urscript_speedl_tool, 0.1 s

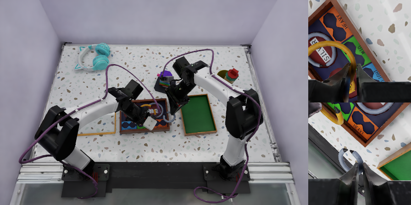R 96 846 416, -46 87 -18, 70 48 54, 9. L -42 887 386, 54 83 -13, -50 19 -84, 9. Camera 964, 1 88 48, 100 -1 0

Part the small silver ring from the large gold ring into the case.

speedl(in_tool([0.108, 0.022, 0.075, -0.04, 0.17, -0.08]), a=5) # right
rq_move(255) # right
speedl(in_tool([-0.056, -0.012, -0.039, -0.13, 0.19, -0.32]), a=5) # left
rq_move(255) # left
